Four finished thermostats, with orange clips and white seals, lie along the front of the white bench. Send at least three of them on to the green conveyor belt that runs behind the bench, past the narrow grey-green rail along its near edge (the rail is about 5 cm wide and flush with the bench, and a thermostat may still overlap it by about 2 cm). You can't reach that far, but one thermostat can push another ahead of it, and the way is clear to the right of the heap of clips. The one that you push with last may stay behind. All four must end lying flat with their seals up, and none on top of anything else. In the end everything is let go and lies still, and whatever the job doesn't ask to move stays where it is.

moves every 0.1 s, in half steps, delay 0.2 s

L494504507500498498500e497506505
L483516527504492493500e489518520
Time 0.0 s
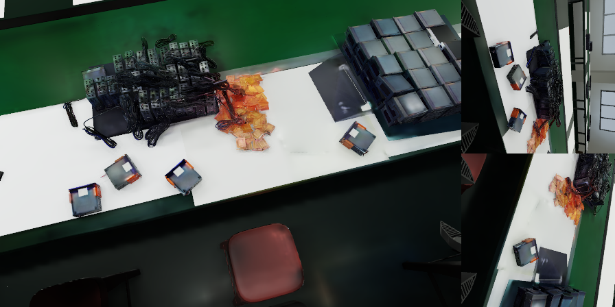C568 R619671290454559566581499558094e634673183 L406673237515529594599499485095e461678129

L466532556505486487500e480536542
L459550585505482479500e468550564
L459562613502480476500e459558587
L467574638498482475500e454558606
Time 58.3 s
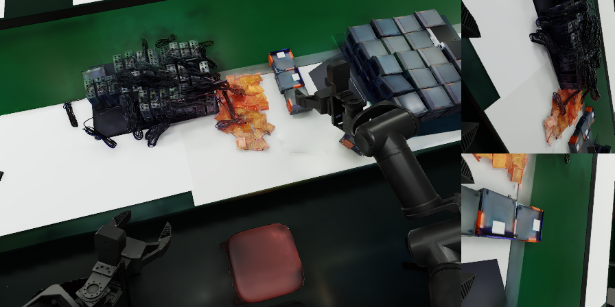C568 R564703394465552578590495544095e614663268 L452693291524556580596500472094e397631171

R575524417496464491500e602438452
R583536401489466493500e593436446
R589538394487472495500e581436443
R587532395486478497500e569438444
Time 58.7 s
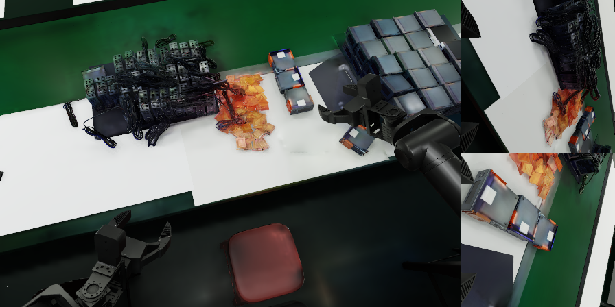C568 R578705379448555566575493566095e634652259 L452693291524556580596500472094e397631171

R575528403484482498500e553446451
R557520423488488499500e536460461
R533506455494494501500e520476476
R511506480e509490490
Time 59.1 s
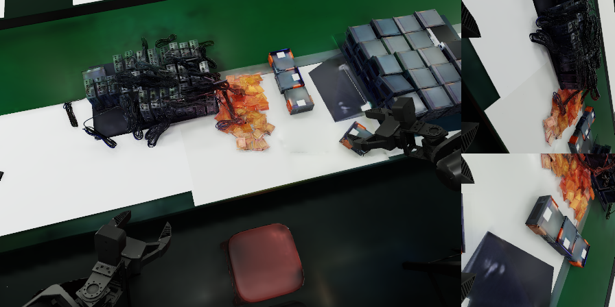C568 R594710360441561553566498575095e645642250 L452693291524556580596500472094e397631171

R499504494
hold
hold
hold
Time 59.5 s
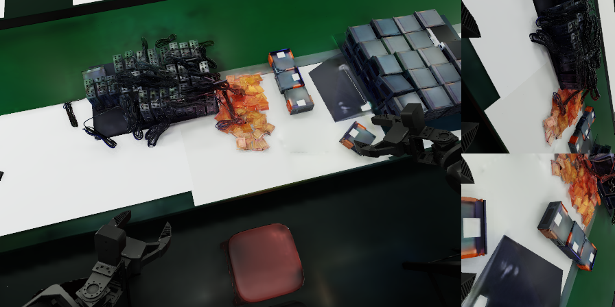C568 R596711358441562552565500576095e647640248 L452693291524556580596500472094e397631171

hold
R493508502500496502500
R486514505500492502500
R493522504
R500522502
R502524500
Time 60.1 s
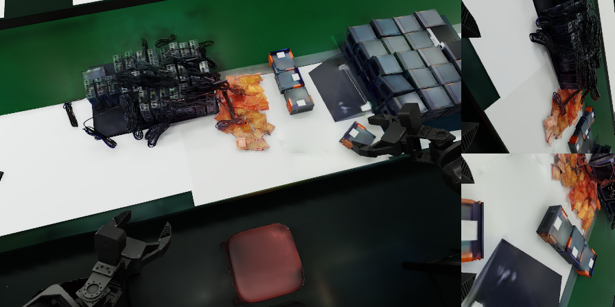C568 R594712358438561549562500578095e646641250 L452693291524556580596500472094e397631171

R500526498
R502522499
R502520499
R502520499
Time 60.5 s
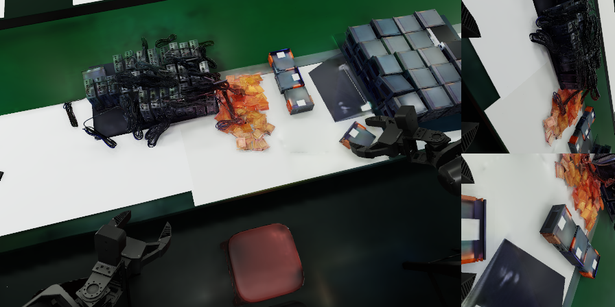C568 R594716359438561550562500578095e645643251 L452693291524556580596500472094e397631171

R500518498
R501512496
R500506498
R502504499500500500467
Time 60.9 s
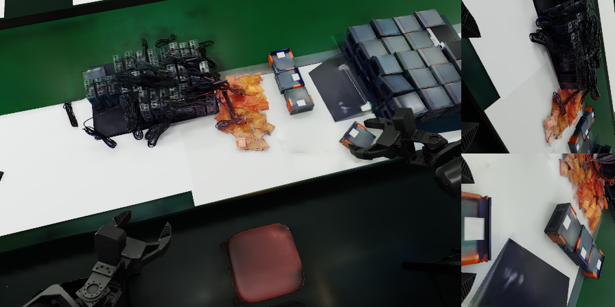C568 R594719359438561549563500578095e644645251 L452693291524556580596500472094e397631171

R502504499500500500467
R500504498500500500471
R500504498500500500484
R500504498500500500483
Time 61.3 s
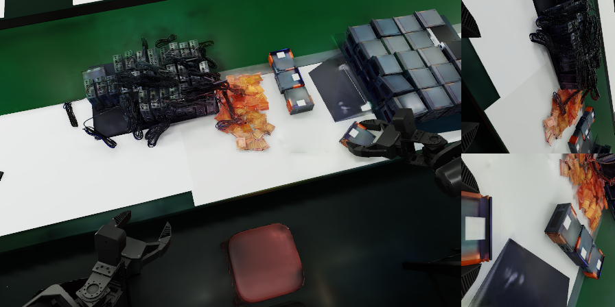C568 R594719359438560550562500578079e644645251 L452693291524556580596500472094e397631171

R500504498500500500483
R500490498
R500478498
R502468500
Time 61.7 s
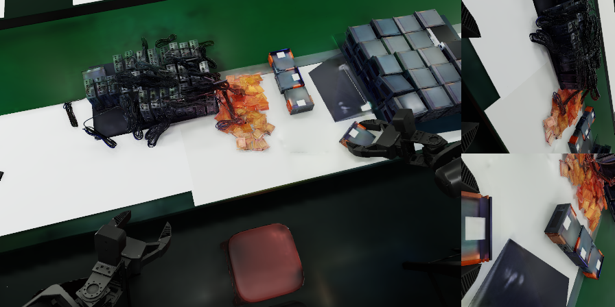C568 R594719358438560550562500578079e644644251 L452693291524556580596500472094e397631171

R499464506
R498470508
R496482507
R499488506
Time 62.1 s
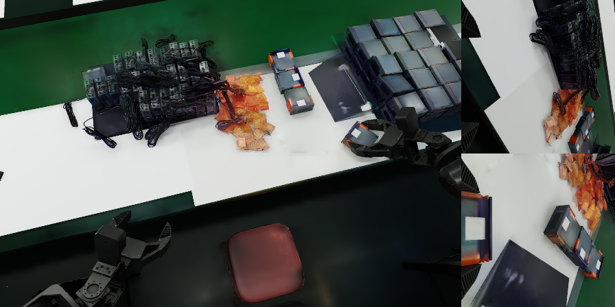C568 R595716357438561549562501578079e645643250 L452693291524556580596500472094e397631171

R497488505
R497488505
R497488505
R499488506
R499492504
R500496502
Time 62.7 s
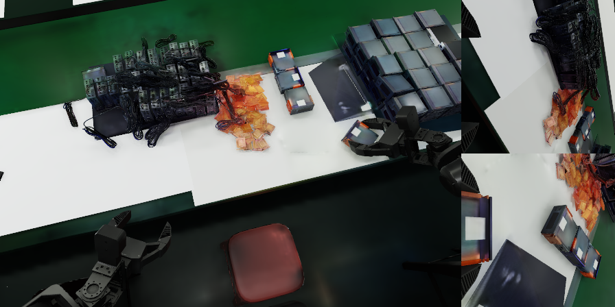C568 R594715358438561549562500578079e645642250 L452693291524556580596500472094e397631171

hold
hold
R497498503500502500490e500500502
R485498513501506502490e497502505
R470498524503512505490e491506510
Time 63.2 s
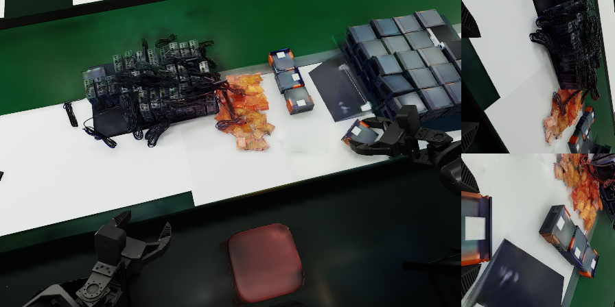C568 R594714358438560550563500578079e645642250 L452693291524556580596500472094e397631171

R454500530504514507490e486510517
R443500534504518507490e482512523
R437498539504522509490e477512525
R432498537504524509490e475510529
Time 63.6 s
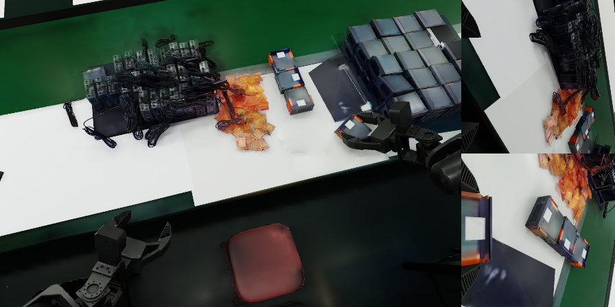C568 R587713365442556560572500569079e643644253 L452693291524556580596500472094e397631171

R432500535502526507490e472508532
R431502529499526504490e469506536
R433504521495526503490e467504535
R439508512494526501490e467500535
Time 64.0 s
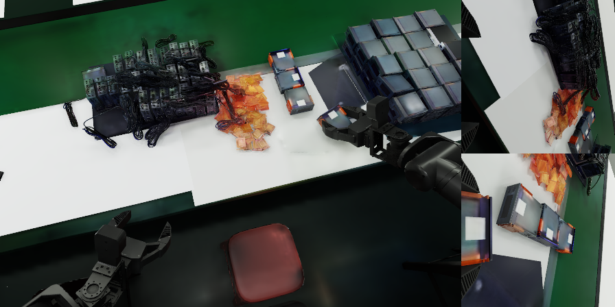C568 R575712373453552572585504553079e638645259 L452693291524556580596500472094e397631171

R447510506493524496490e467498533
R453512497494522492490e468496531
R461510493494520492490e471492528
R468512488492516492490e474492525
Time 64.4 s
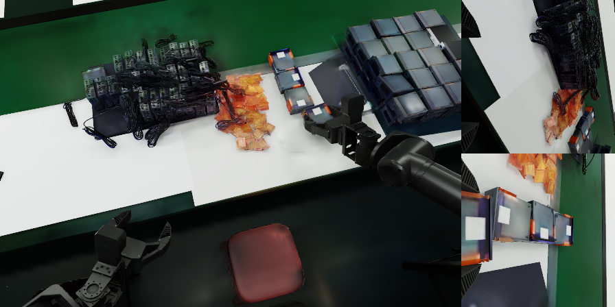C568 R565713376469556577594504535079e631645266 L452693291524556580596500472094e397631171

R478508489494512490490e479492520
R486506490496510493490e484494515
R490506491497506495490e490496508
R495502497e495498503
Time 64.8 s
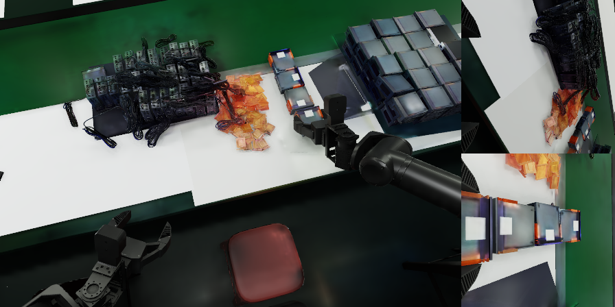C568 R561715374481561577597501524079e627644270 L452693291524556580596500472094e397631171

R497502497
hold
hold
hold
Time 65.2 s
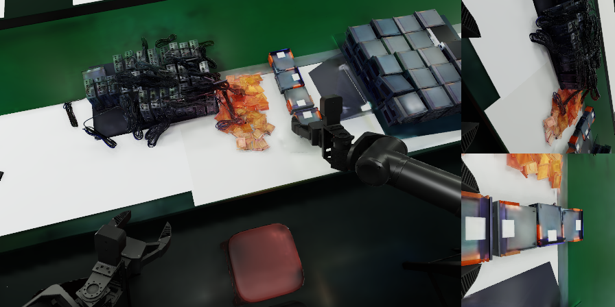C568 R560715373482561577597500523079e625644271 L452693291524556580596500472094e397631171

hold
R497514503
R496524509
R497528512
R500518518
R498508526
R497504528
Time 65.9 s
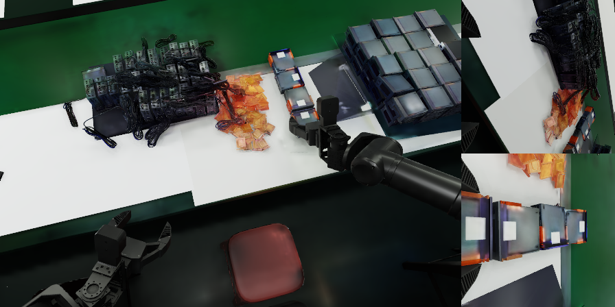C568 R559719376481561577597500523079e623645272 L452693291524556580596500472094e397631171

R497504528
R497504528
R497506528
R497506528
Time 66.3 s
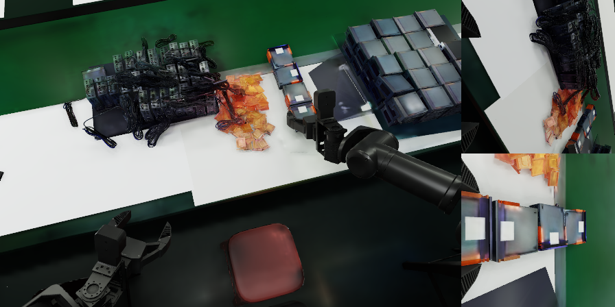C568 R557719382481561577597500524079e618646275 L452693291524556580596500472094e397631171

R498506526
R498506526
R497506528
R497506528
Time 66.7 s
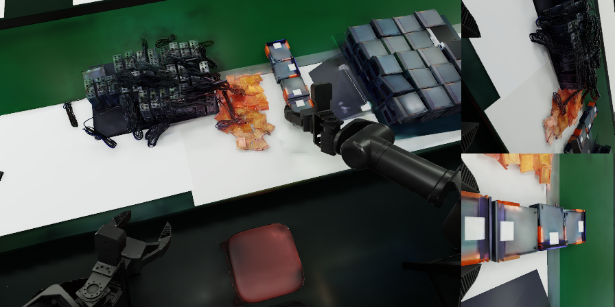C568 R556719388481561577597500523079e613646277 L452693291524556580596500472094e397631171

R498506526
R498506526
R498506526
R498506526
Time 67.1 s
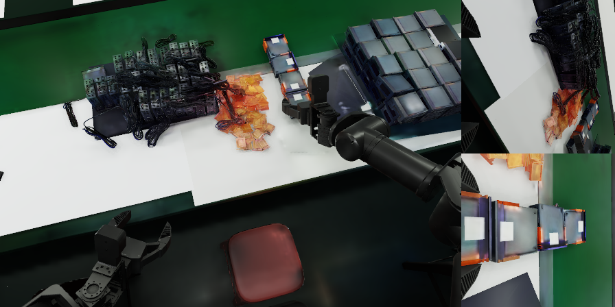C568 R554719393481561577597500523079e606647280 L452693291524556580596500472094e397631171

R498506526
R498506526
R500508527
R503506515499500498516
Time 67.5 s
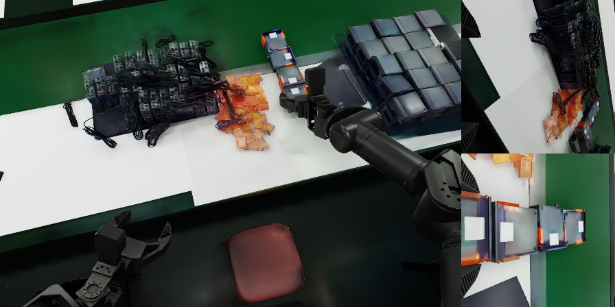C568 R553719399481561577597500523079e599647282 L452693291524556580596500472094e397631171

R505506503499500498516
R504506499498500500514
R504504499498500500508
R502504499
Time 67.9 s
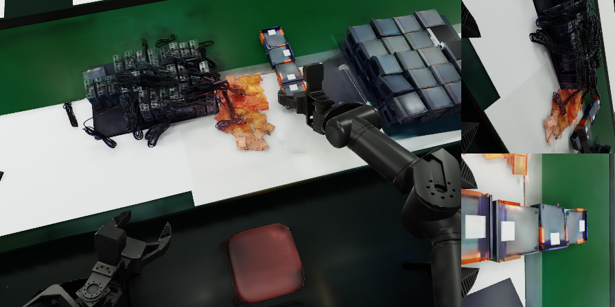C568 R553719401481561577597500523093e595647283 L452693291524556580596500472094e397631171

hold
hold
hold
R503500488504500501500
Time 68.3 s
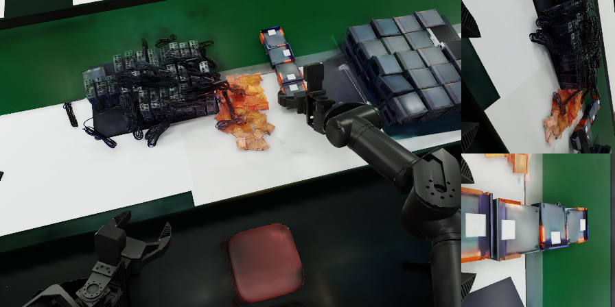C568 R553719401482561577597500524095e597647282 L452693291524556580596500472094e397631171

R506498477508500502500
R507502469508498502500
R504502468506498501500
R504500468507500504500
R504498468507500504500
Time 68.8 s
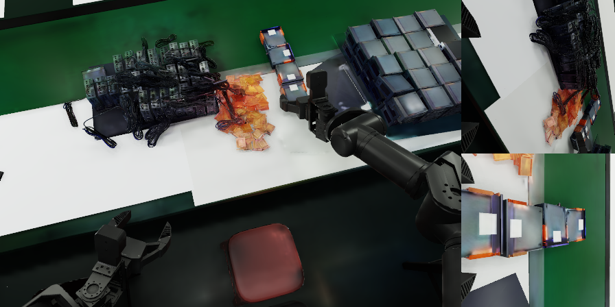C568 R555719396481557580597499524095e604648280 L452693291524556580596500472094e397631171

R505502470506500501500
R502498474508498502500
R505500470508498502500
R509502469508500502500
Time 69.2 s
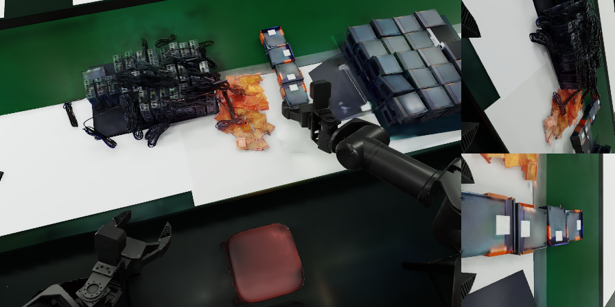C568 R555717391480552583597500524095e612649277 L452693291524556580596500472094e397631171

R505502468508500502500
R506502466508500502500
R508502467506500501500
R507504471506500501500
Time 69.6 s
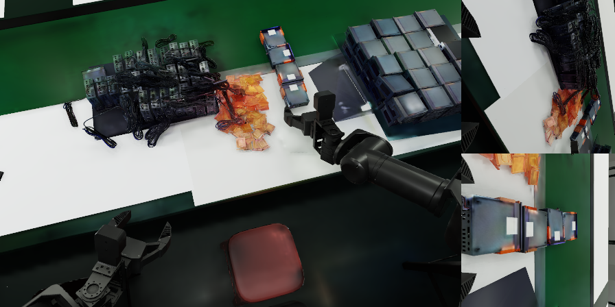C568 R557717385479546586597500524095e617650274 L452693291524556580596500472094e397631171

R502502484504500501460
R500504492500500500460
R502500499500500500460
R502500499500500500460
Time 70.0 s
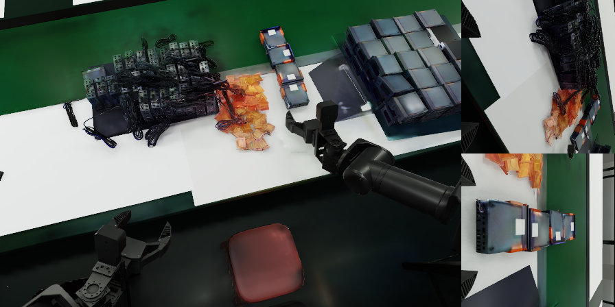C568 R557717382479544587597500524076e620651272 L452693291524556580596500472094e397631171

R502500499500500500472
R502500500500500500482
R502500500500500500492
hold
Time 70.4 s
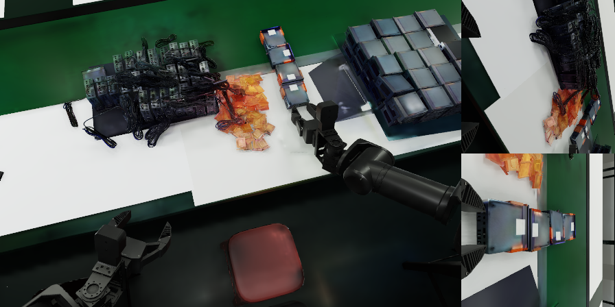C568 R558717382479544587597500524034e620651271 L452693291524556580596500472094e397631171

hold
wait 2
R497500512
R494500523
R491500529
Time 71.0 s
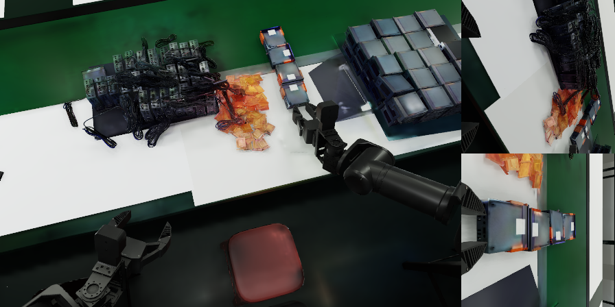C568 R558717382479544587597499524032e620651272 L452693291524556580596500472094e397631171

R493496531
R493498531
R493498531
R493498529
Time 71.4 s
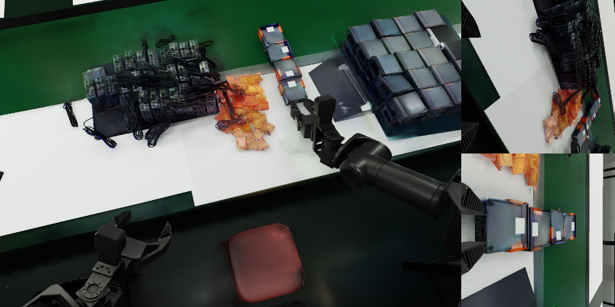C568 R556718388479544587597499524032e615652274 L452693291524556580596500472094e397631171

R493496529
R493496529
R493496531
R494494534
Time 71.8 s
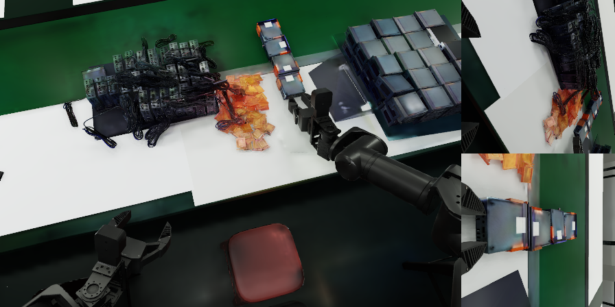C568 R555718393479544587597499524032e610653276 L452693291524556580596500472094e397631171

R494492534
R495492532
R493492529
R493494529
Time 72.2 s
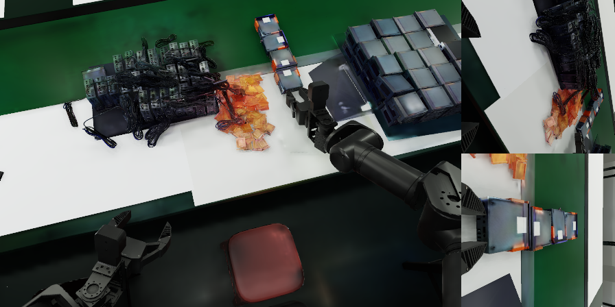C568 R553718399478544587597499524032e603654278 L452693291524556580596500472094e397631171

R493494531
R494494534
R495492532
R497492528
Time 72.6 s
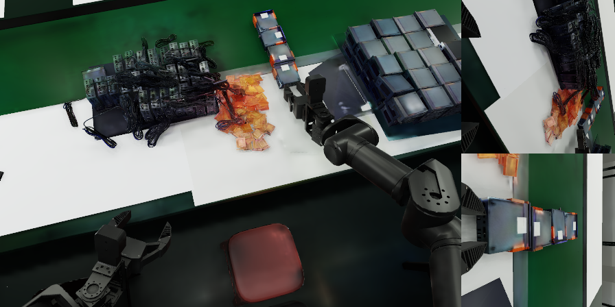C568 R552718405478544587597499525032e595654280 L452693291524556580596500472094e397631171

R498492526
R498494524
R497494522
R500494516
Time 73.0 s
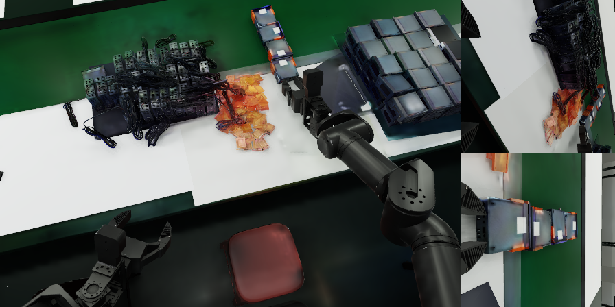C568 R551718409478544587597500525032e585655281 L452693291524556580596500472094e397631171

R506484501502502500540
R511476490500502500540
R504468484500498502540
R484468482501496502536
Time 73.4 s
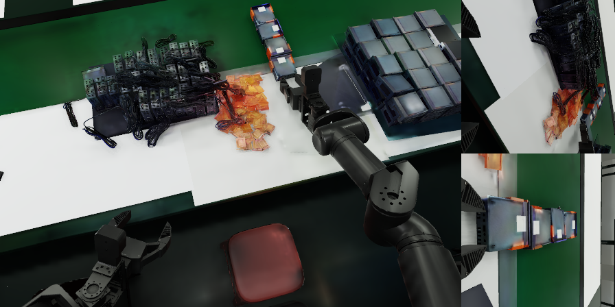C568 R554716410481544588597499522059e583655281 L452693291524556580596500472094e397631171

R490474481500498502524
R496482489500500502515
R494488499502500500506
R494496501
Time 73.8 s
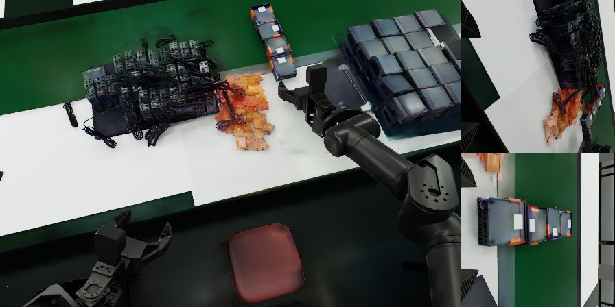C568 R553712407479544587597500524094e595651281 L452693291524556580596500472094e397631171

R496498501
hold
hold
hold
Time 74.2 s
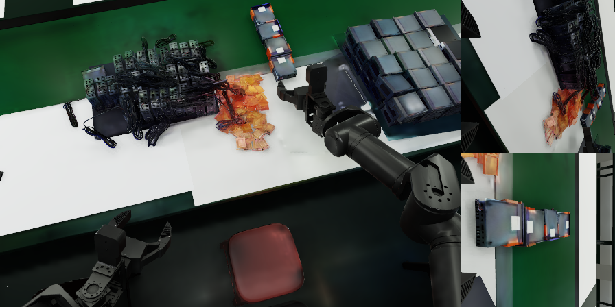C568 R552711407479544587597500524095e596651281 L452693291524556580596500472094e397631171

R501498496498500501500e506496499
R505492489496500501500e525490500
R512482476494502501500e546480497
R513470464491502502500e562472492
R508462450487500501500e571466488
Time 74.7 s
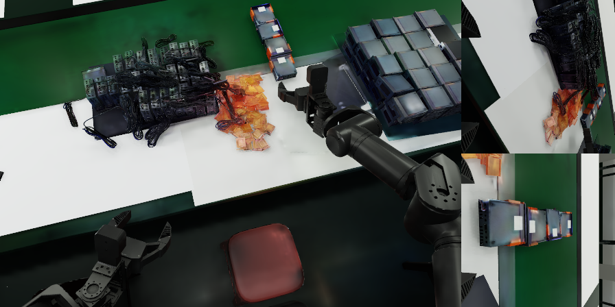C568 R554710405480546586597500522095e601649280 L452693291524556580596500472094e397631171

R506456440488498499500e574464483
R503450435492496498500e573464478
R504454433494496499500e565468476
R501462443494496499500e551476477
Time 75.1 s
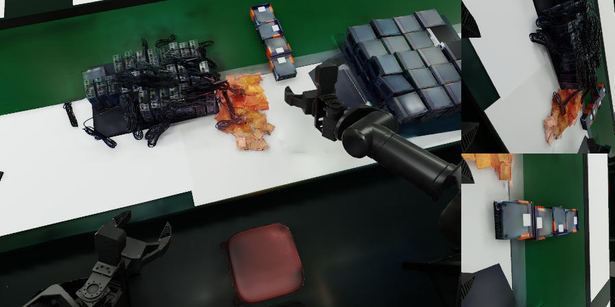C568 R557703393481553582598500522095e614643277 L452693291524556580596500472094e397631171

R499474463e530486487
R495486485e512494495
R497496495
hold
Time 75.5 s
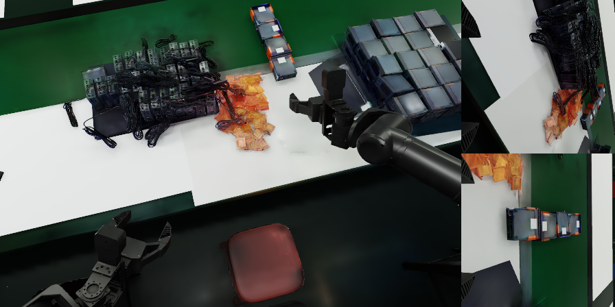C568 R557698385480556581597500523095e622639274 L452693291524556580596500472094e397631171

hold
hold
hold
hold
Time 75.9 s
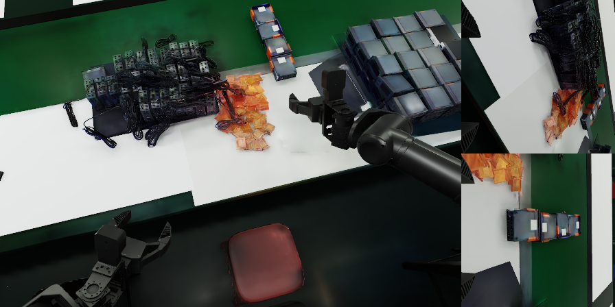C568 R557698385480556581597500524095e622639274 L452693291524556580596500472094e397631171

hold
hold
hold
hold
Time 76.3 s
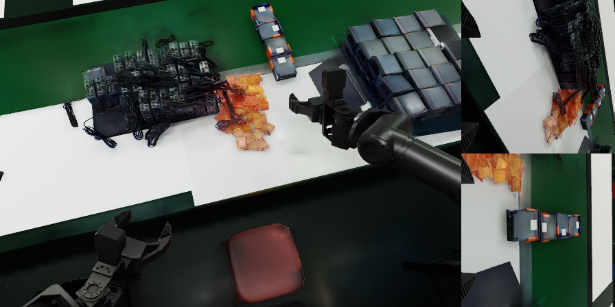C568 R557698385480556581597500524095e622639274 L452693291524556580596500472094e397631171

hold
hold
hold
hold
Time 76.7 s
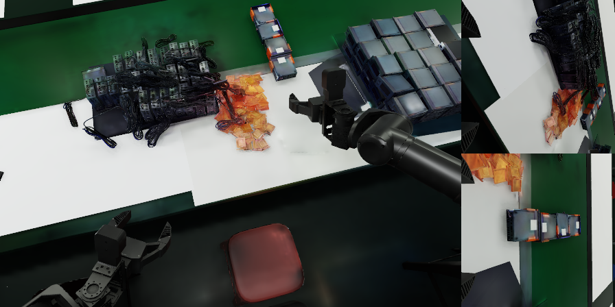C568 R557698385480556581597500524095e622639274 L452693291524556580596500472094e397631171

done
